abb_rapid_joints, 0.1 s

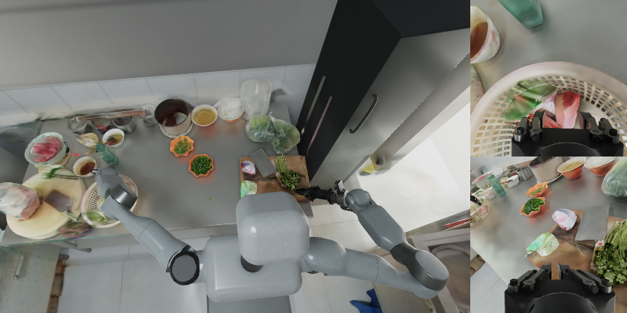R joints 22 -19 -80 113 75 -18 -43, 350 -292 210, 42 71 -57, 62 -68 -39, 14. L joints 144 43 -36 -40 -117 27 20, 520 729 73, 23 29 -93, 0 -96 -30, 52. Camera -88 39 1430, 48 -2 -87, -9 -100 -2
T_ROB_R: MoveAbsJ [21.9,-19.0,-80.3,112.8,74.8,-18.0,-42.6], vmax, fine, tool0;
T_ROB_R: g_MoveTo 13.8;
T_ROB_L: MoveAbsJ [143.7,42.8,-35.7,-40.1,-116.6,27.3,20.4], vmax, fine, tool0;
T_ROB_L: g_MoveTo 52.4;

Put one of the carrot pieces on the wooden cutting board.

T_ROB_R: g_MoveTo 14.2;
T_ROB_L: MoveAbsJ [147.0,43.4,-37.0,-37.7,-117.7,26.7,20.7], vmax, fine, tool0;
T_ROB_L: g_MoveTo 51.9;
